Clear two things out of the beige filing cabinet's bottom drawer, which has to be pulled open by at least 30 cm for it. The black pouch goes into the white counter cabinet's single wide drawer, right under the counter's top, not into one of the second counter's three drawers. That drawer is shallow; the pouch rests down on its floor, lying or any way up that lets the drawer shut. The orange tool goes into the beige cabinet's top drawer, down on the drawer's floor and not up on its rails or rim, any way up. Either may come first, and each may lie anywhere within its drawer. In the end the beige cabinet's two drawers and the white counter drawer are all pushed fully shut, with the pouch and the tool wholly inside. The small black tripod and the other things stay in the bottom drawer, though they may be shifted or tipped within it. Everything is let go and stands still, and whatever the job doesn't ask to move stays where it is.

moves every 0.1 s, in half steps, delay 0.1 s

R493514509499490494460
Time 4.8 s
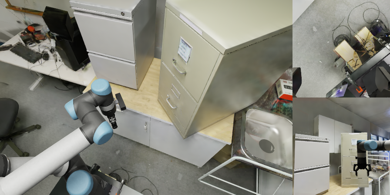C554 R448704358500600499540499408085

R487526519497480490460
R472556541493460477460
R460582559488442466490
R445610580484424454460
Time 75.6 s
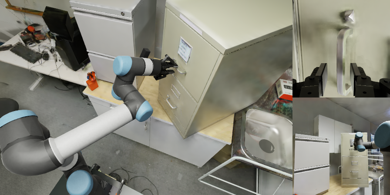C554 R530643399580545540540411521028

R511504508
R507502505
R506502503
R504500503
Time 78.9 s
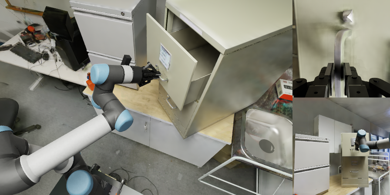C554 R506644387579545541541411521012

R325502406
R325502406
R325502404
R329502407
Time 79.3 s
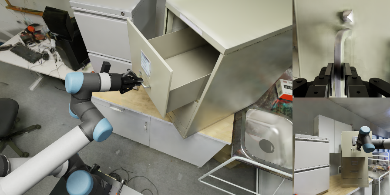C554 R485644377579546541541411521012

R333502407
R350502416
R365502424
R395502438
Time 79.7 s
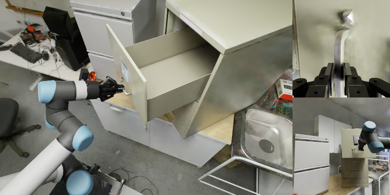C554 R465644367579546541541411521012

R422502451
R450502465498502500520
R469502476498502500520
R484502482498502500520
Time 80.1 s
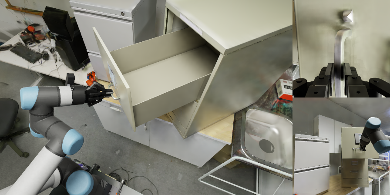C554 R455644361579546541541411521012

R492502487498502498520
R495502491500502498512
R497502494
R497502496
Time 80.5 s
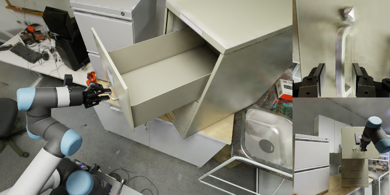C554 R453644360579546540540411521032

hold
hold
hold
hold
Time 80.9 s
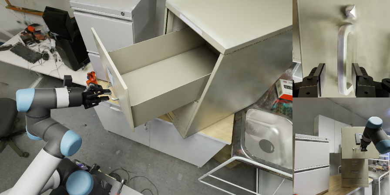C554 R453644359580545540540411520032

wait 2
R485490494
R470482486
R451474486502500502500
R437468486503500504500
R425482506509500511500
R414496527512500518500
